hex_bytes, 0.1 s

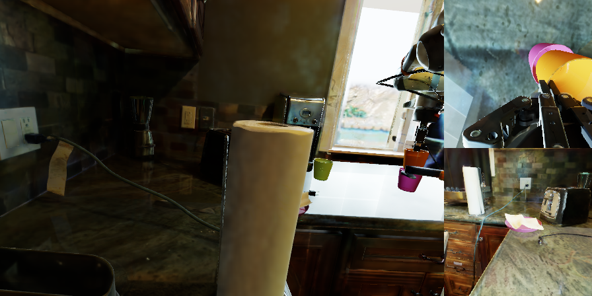R 819 138 863, -6 99 -10, -67 -11 -73, 4. Camera 309, 2 22 97, 100 -8 0

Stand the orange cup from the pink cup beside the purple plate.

80180180D800800800FFB
